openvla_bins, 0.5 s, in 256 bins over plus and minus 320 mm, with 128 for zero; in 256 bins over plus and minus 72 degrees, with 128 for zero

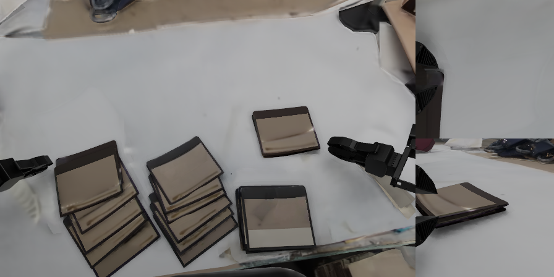R 369 20 724, -70 -30 65, 42 56 71, 29. L -479 74 721, 25 -16 96, 79 -54 -29, 22. Camera 720, 0 -45 -89

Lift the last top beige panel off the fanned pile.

128 128 128 128 128 128 81 130 127 138 127 128 127 61
